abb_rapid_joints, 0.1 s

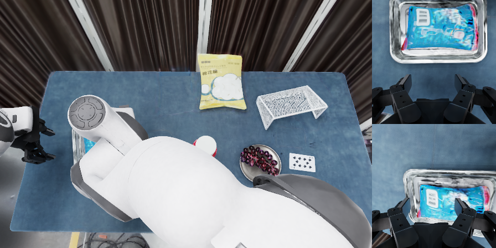R joints 46 31 1 -110 -6 158 84, 476 266 117, 23 20 -95, -94 -21 -27, 70. L joints 2 10 26 -138 -28 140 81, 434 443 113, 6 -23 -97, -97 -25 0, 70. Camera 200 -1 863, 39 3 -92, 3 -100 -2
T_ROB_R: MoveAbsJ [46.5,31.1,1.0,-109.5,-5.9,158.0,83.7], vmax, fine, tool0;
T_ROB_R: g_MoveTo 70.0;
T_ROB_L: MoveAbsJ [2.0,9.9,25.9,-138.2,-28.4,140.1,81.2], vmax, fine, tool0;
T_ROB_L: g_MoveTo 69.9;

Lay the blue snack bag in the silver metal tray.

Stop;
